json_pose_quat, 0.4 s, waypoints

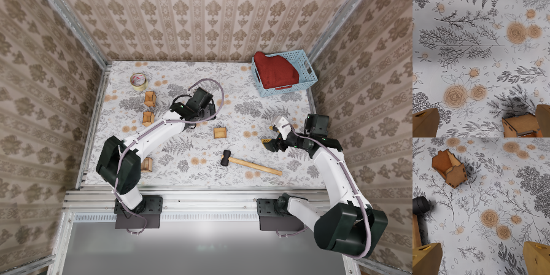R 289 -239 142, 42 62 -66, 82 -57 -2, 65. L 397 42 124, 51 -17 -84, 1 -98 21, 81. Camera 23 21 850, 33 0 -94, 2 -100 1
{"right": {"position": [0.289, -0.239, 0.142], "rotation": [0.198, -0.810, -0.416, -0.363], "gripper": 0.065}, "left": {"position": [0.397, 0.042, 0.124], "rotation": [0.099, 0.959, 0.035, 0.264], "gripper": 0.081}}

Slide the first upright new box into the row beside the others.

{"right": {"position": [0.289, -0.240, 0.142], "rotation": [0.197, -0.809, -0.417, -0.364]}, "left": {"position": [0.322, -0.048, 0.089], "rotation": [-0.009, 0.988, 0.043, 0.150]}}
